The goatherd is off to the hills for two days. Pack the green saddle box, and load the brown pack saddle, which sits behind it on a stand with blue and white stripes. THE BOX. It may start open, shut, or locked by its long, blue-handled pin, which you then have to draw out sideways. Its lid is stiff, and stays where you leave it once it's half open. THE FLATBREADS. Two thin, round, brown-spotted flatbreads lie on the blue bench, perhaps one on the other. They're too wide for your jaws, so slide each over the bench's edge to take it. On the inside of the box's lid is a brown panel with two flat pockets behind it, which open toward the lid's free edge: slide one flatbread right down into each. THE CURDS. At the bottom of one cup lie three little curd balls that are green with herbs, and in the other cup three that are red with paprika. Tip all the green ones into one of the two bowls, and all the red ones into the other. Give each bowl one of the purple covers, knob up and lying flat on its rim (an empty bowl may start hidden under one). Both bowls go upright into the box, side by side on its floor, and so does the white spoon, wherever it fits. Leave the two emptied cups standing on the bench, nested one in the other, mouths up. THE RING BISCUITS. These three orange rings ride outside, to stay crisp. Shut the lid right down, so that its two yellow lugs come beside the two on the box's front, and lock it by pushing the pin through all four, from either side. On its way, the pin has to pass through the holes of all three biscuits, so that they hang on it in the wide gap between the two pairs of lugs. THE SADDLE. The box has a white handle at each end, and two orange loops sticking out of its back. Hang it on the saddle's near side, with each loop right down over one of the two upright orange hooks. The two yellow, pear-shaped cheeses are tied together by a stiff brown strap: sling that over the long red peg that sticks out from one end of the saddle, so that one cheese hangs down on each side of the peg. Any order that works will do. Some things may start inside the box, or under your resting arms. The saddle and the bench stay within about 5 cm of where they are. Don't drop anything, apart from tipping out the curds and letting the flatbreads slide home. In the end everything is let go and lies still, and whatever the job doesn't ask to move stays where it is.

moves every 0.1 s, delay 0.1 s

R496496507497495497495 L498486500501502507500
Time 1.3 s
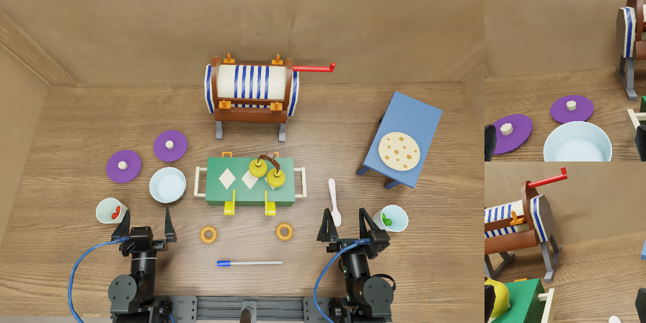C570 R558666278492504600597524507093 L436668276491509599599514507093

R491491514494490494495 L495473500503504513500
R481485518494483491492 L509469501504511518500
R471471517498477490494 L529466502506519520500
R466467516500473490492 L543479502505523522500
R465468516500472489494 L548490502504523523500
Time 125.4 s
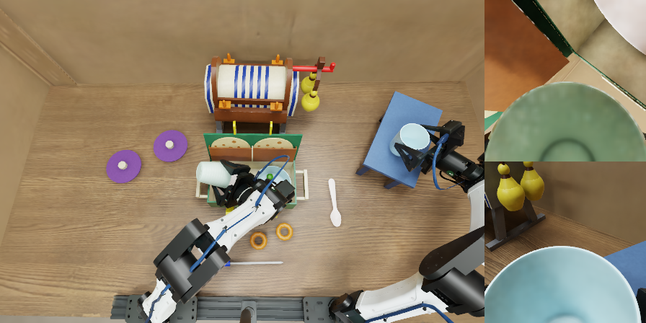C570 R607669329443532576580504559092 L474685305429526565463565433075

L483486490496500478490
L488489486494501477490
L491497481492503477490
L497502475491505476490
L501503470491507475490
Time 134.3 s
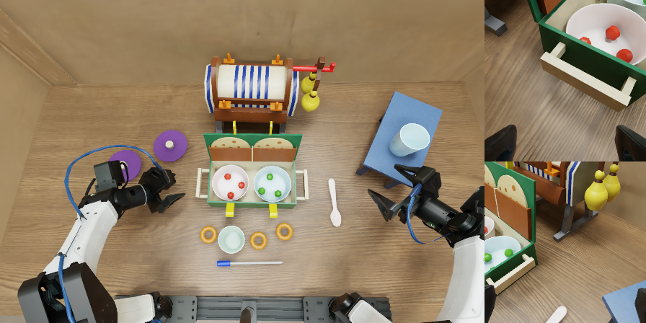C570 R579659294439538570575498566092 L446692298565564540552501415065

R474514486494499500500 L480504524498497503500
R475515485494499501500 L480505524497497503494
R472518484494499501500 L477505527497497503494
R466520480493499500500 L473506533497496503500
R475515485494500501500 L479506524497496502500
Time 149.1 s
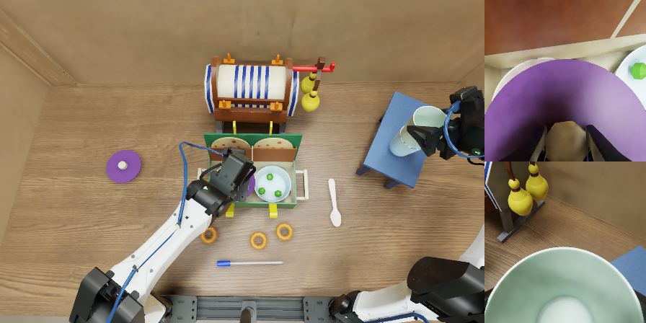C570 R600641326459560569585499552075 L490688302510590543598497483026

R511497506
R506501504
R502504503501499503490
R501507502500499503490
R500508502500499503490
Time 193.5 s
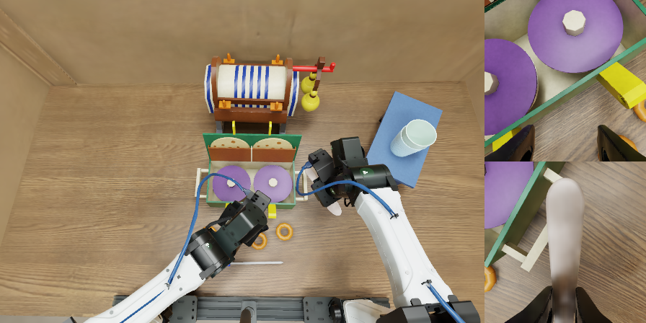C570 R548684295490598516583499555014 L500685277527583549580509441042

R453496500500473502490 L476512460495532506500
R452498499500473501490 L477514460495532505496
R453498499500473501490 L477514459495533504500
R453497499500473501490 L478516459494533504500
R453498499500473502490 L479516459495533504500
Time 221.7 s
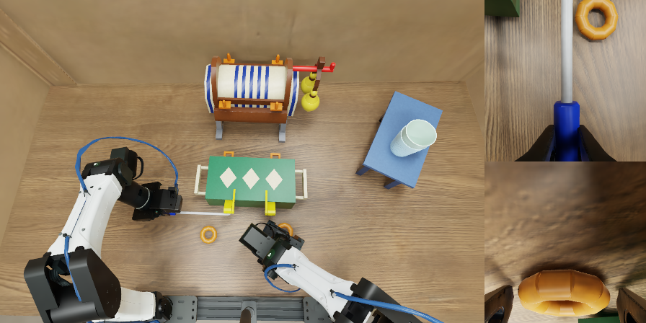C570 R528715268525587542413501549069 L440694276536592483497483401015

hold
R500500500500500501460 L497504497500499501490
R500500500500500501460 L495507495
R500500499500500500460 L495510492
R500499499500500500460 L495512488
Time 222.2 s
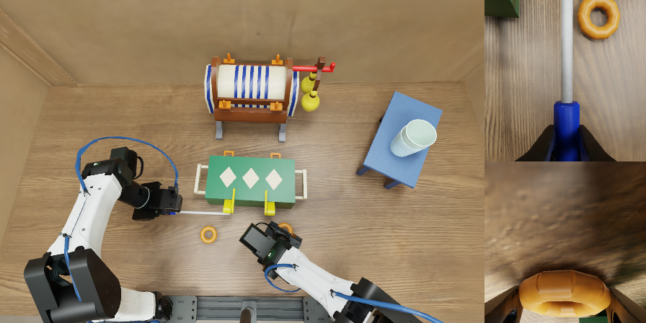C570 R528716268525587543413501549054 L440695277536592484497484401015

R500499499500500500460 L481511490
R499499500 L467507493
R499499500 L468506494
R499499500 L472502503498502503490
L477498505497505503490
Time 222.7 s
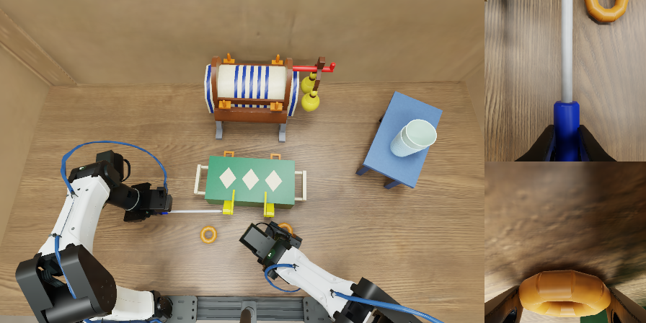C570 R528716268525587543413501549054 L433695278539591489501487401015

L478501502495507505490
L487507494494507505490
L496510488494507505490
L500512484493507505490
L501512483493507506490
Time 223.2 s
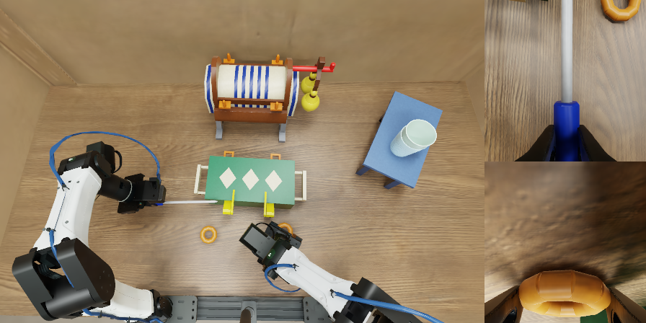C570 R528716268525587543413501549054 L430692283541591491501489401015

L503512483493507506490
L504512483493506506490
L503512482493505506490
L503512482493504506490
L499511483494504507490
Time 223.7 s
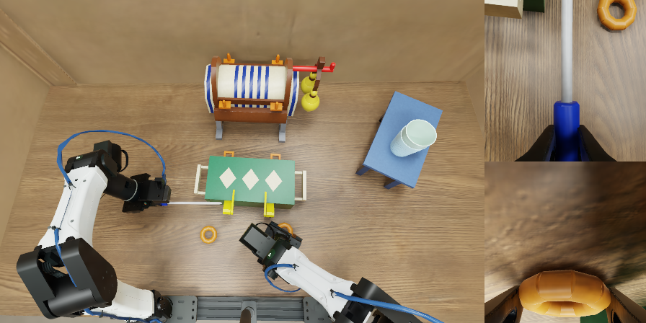C570 R528716268525587543413501549054 L434692283541590489499488401015

L496510483494504507490
L494510483495504507490
L494510483495505507490
L494510483495505507490
L494510483495505507490
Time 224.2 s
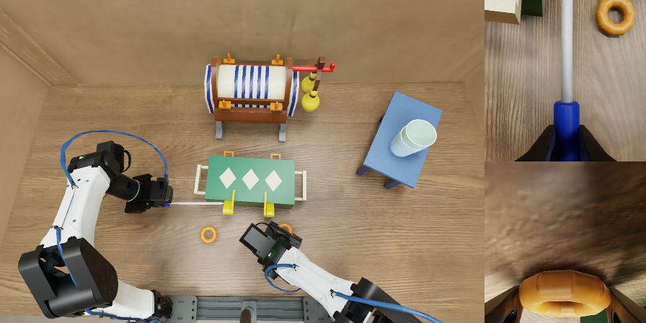C570 R528716268525587543413501549054 L435693282542590488499487401015

L492508487496505507490
L491506491497504507490
L492505493498504506490
L493505493497503505490
L493505494497503505490
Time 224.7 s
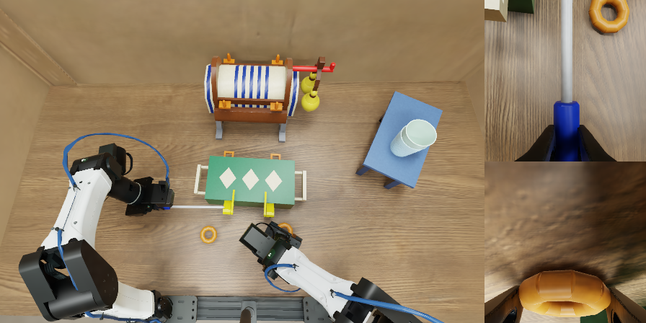C570 R528716268525587543413501549054 L435693280540590486499486401015

L494505494497503504490
L495505495498503504490
L497503496498502502490
L503499502
L505498504501498496490
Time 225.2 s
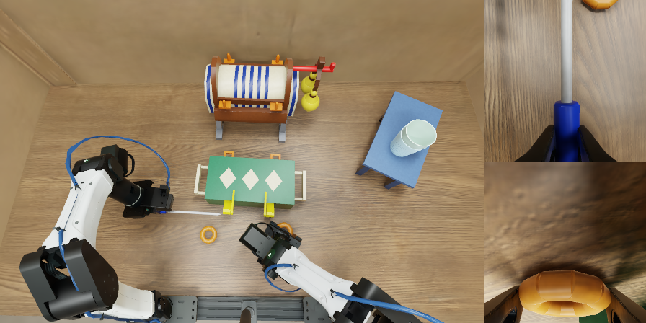C570 R528715268525587543413501549054 L432695278532593482495482402015

L505498505501497496490
L505498505501497496490
L504498504501498496490
L503498504501498497490
L501499503
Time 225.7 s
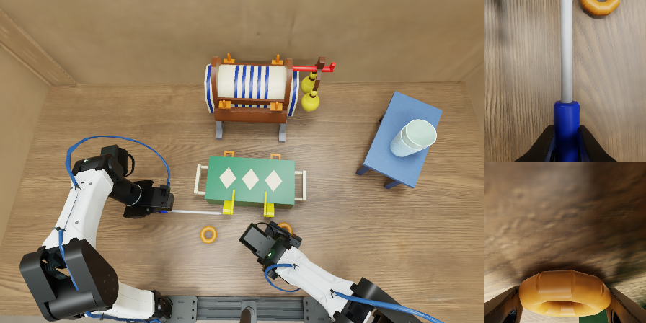C570 R528715268525587543413501549054 L433695278534592482495483402015

L500499503
L499500502
L498500502
hold
hold
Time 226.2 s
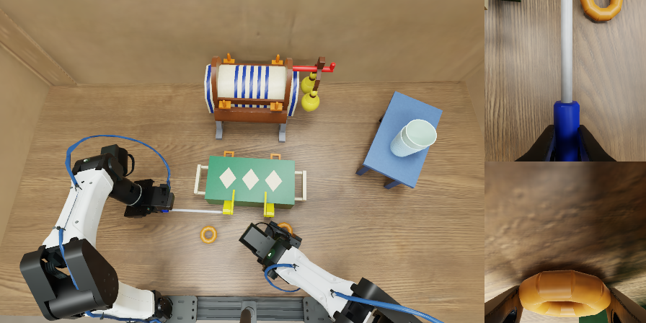C570 R528715268525587543413501549054 L434695278536592483495484401015

hold
hold
R494490502501500502490 L499500501
R488480505503499505490 L499500503500501501490
R487468506504500507490 L499500504
R490463503503500507490 L499500504499502501490
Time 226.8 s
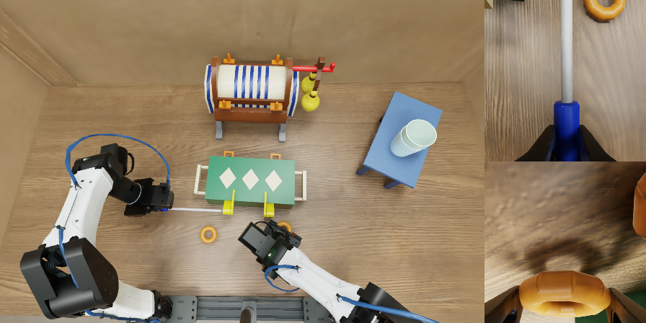C570 R526711269523587544413498549054 L434695279536592484495484401015

R499470494501502509490 L499500502
R504479487499504511490
R503486483498505515490
R501492480497506519490
R499496478496506521490
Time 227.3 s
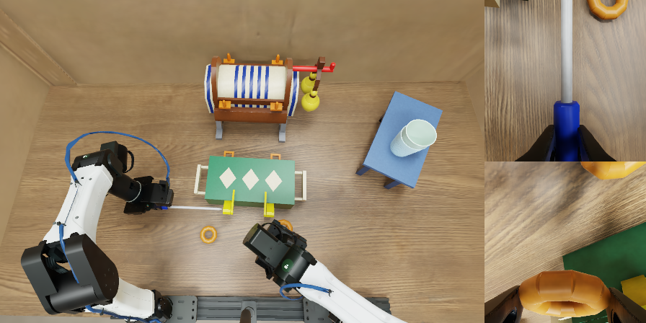C570 R525697267510587548416482550054 L433694280536592483495483401015

R499498477495506521490
R498499478494506521490
R496500479494506522490
R495501482494506522490
R493502485494506522490
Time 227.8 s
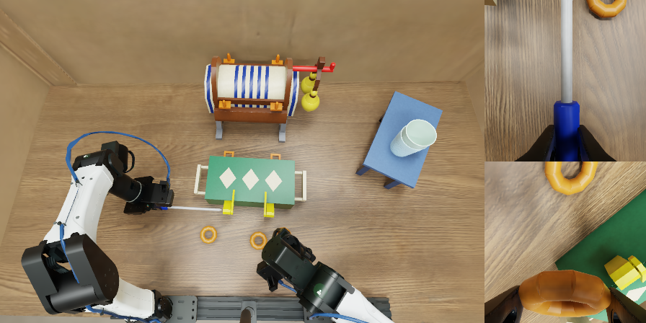C570 R524690261487586549428457555054 L433695280535592482495483402015

R491503489494506522490
R490504491493506522490
R488505493493505522490
R487506495493505522490
R485508497493504522490
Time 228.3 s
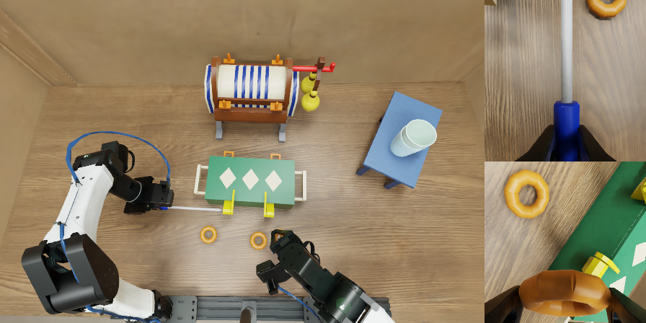C570 R520686260464577552450437559054 L433695280535592482495483402015

R485509499492504522490
R484513500491504521490
R483516501490504520490
R482516502490504520490
R482514502491504521490
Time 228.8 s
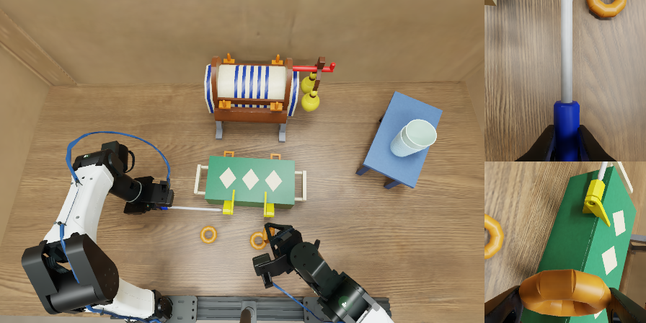C570 R512683264444561556477424560054 L433695280535592482495483402015

R484516503490503519490
R488518502490503517490
R492519500490502512490
R496521499491500507490
R498518501493500505490
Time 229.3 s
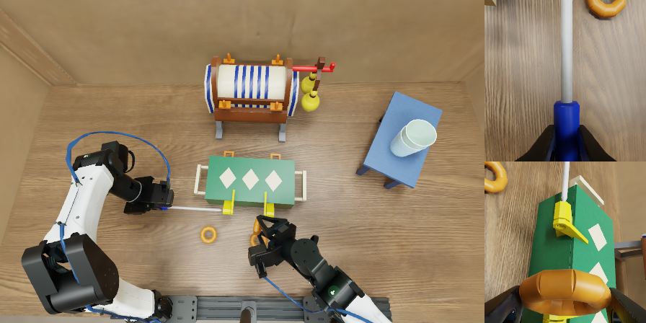C570 R506684269434548558499422563054 L433695280535592482494483402015

R498517501495499503490
R499518500495499502490
R499518501495498502490
R500518501496499502490
R500518498495498501490
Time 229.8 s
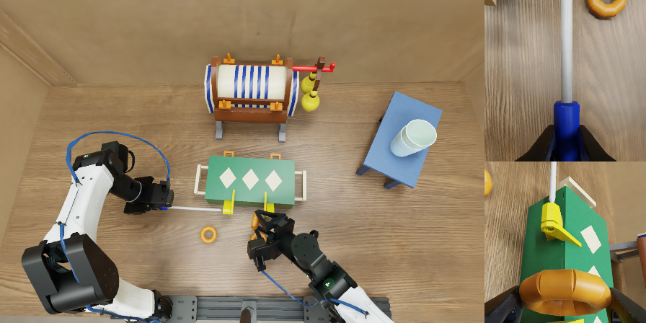C570 R505684273432543559504422562054 L433695280535592482494483402015

R501517495495498500490
R502515494495498500490
R502514494495499500490
R502514494495499499490
R502514494495499499490
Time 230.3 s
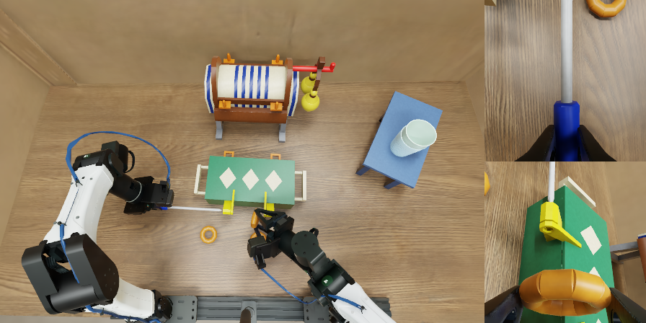C570 R504686273431543558505422563054 L433695280535592482494483402015

R501511495496499500490
R501507497
R500503498
hold
hold
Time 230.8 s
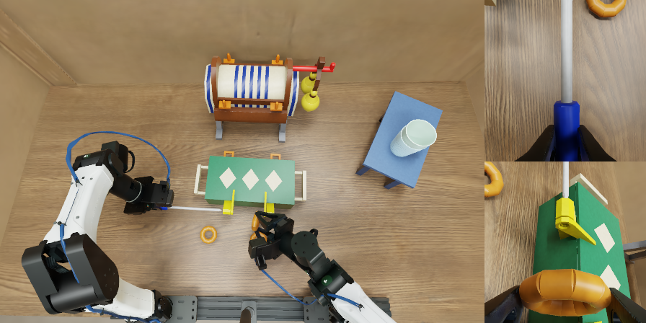C570 R505689272430545556504425566054 L433695280535592482494483402015

hold
L503500500
L506500500
L508500500500500501490
L509500499
L506500499
L503500499
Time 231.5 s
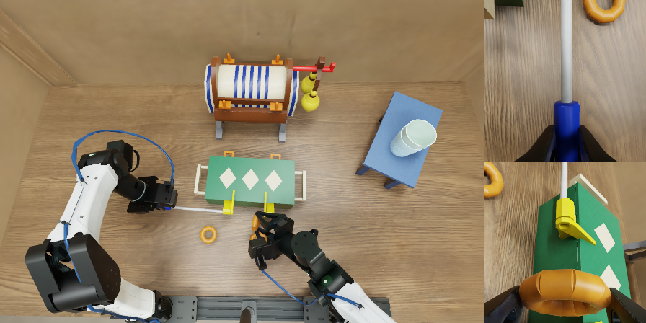C570 R505689272430545556504425566054 L436695280534592481492483402015

hold
hold
hold
hold
L501500498
L501500497
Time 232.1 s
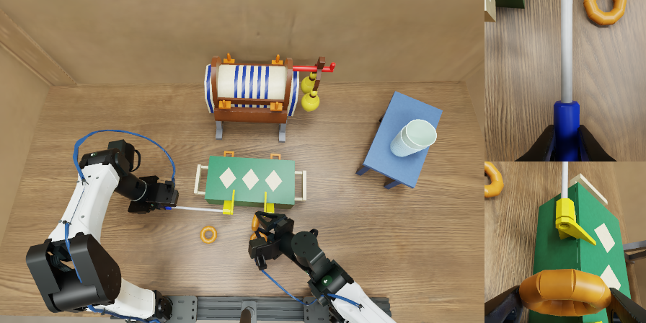C570 R505689272430545556504425566054 L436695280534592481493482402015

L500500498
hold
hold
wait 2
R499502508 L506500500
R499505516501501499490 L513500500
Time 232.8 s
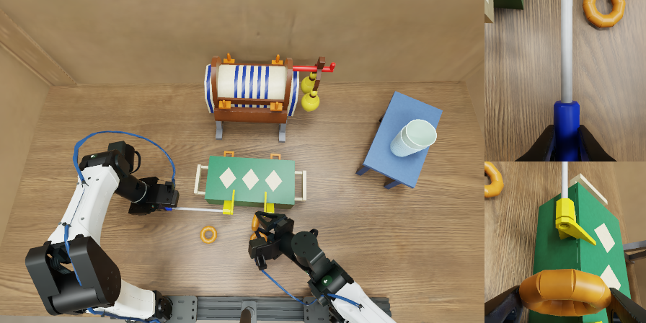C570 R505689272430545556504425566054 L437695280534592481494482402015

R498508520 L522500499
R496506521502499500490 L526500499
R496502516503497501490 L526500498
R496500510503497501490 L523500498
R497498505502497501490 L519500498
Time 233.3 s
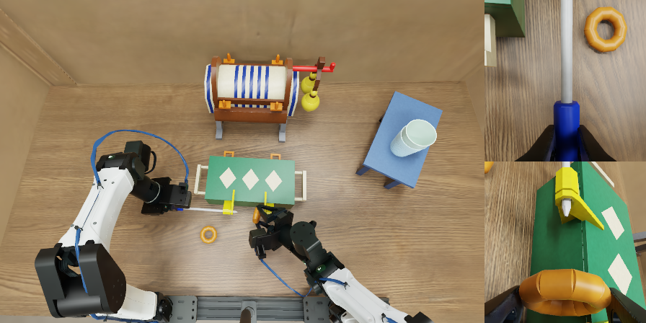C570 R506695278432547557505426567054 L446695280533593482493483402015

R497497503502497500490 L512499498
R497497503502498500490 L510499499
R497496503502498500490 L509499500
R498496503 L511500500
R498495503 L510500500
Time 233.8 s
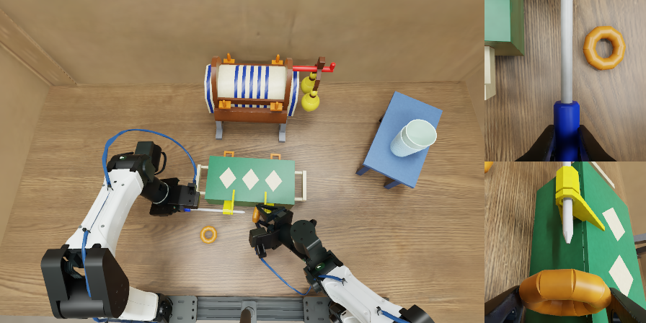C570 R505695278431546556505426567054 L451695279533593481494482402015

R498495503 L510500500
R497495503 L510500500
R497495503 L508500500
R498496503 L504499500
R499498502
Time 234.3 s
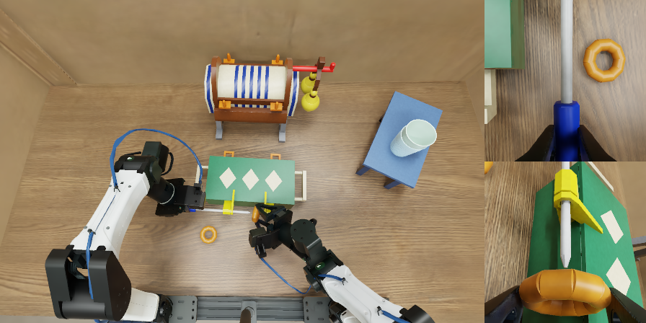C570 R505695278431546556504425566054 L454695279533593481493483402015

hold
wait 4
L501500501501499499518
L501500501501499499518
L501499500500500499514
hold
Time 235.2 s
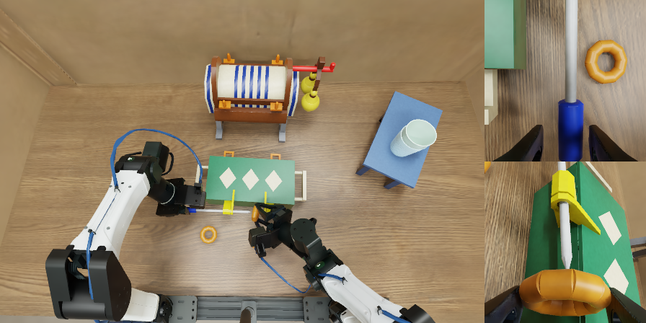C570 R505694279430545556504425566054 L454695279533593482495483402031

hold
hold
hold
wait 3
R495500499
R490500497500498500490
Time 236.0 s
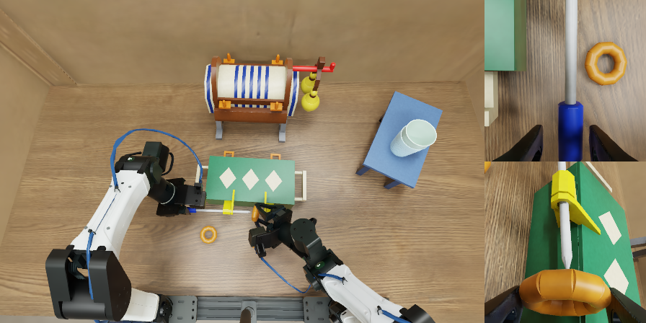C570 R505695279430545556504425566054 L455695279534592482495483402031

R488499499
R487498499
R488498501
R489498501
R488500501
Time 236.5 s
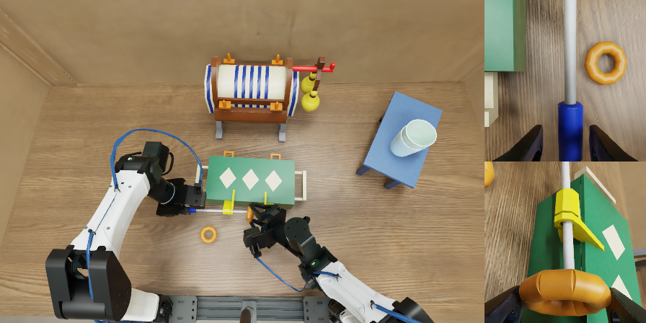C570 R500694278429546553501425566054 L455695279534592482494483402031

R486501500
R490502500
R491502501499503500490
R491500502500503500490
R490500501500503501490
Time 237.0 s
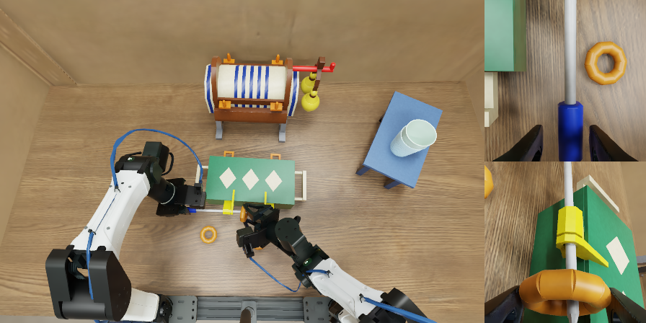C570 R496695278429546553501425566054 L455695279534592482494483402031

R493500501500503501490
R494501502499503500490
R493500503500503500490
R492500503500503501490
R495502501500503500490
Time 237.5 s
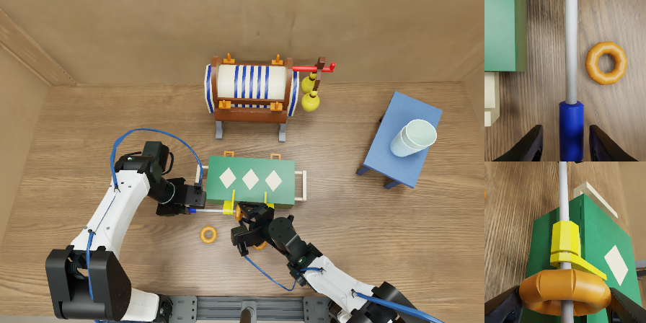C570 R492695279429545553502425566054 L455695280534592482494483402031

R497501501499503500490
hold
hold
R500502499
R500502498499502500514
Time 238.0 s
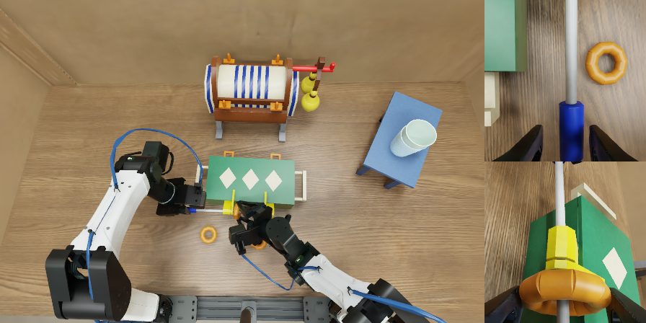C570 R491695280429545554503425566054 L455695280534592482494483402031

R500502499500502500511
R500502499500501500509
R501502500
hold
hold
